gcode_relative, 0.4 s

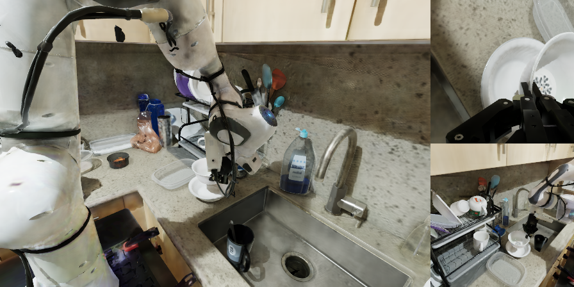R 456 72 123, -6 56 -83, 52 72 45, 5. Camera 8 -404 562, 63 66 -41, 73 -69 2

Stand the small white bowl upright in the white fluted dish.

G91 G1 X0.7 Y-1.7 Z-27.4 A-0.1 B-0.1 C0.0 S0.0
